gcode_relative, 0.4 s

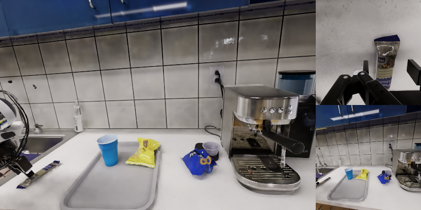R 374 292 49, 29 -4 -96, 12 99 0, 62. Camera -3 -337 414, 94 22 -25, 21 -97 -7

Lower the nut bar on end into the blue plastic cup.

G91 G1 X1.4 Y-0.8 Z-20.6 A0.0 B0.0 C0.0 S61.8
